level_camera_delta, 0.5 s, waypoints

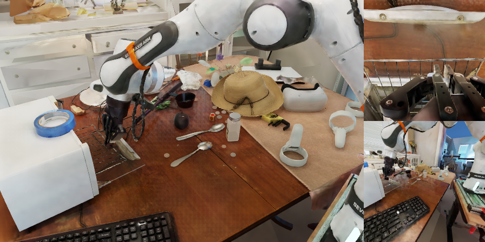R -240 604 782, -29 94 -19, 57 1 -82, 13. Camera 694, 0 55 83, 100 0 0

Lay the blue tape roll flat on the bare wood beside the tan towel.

R461335486496534506537
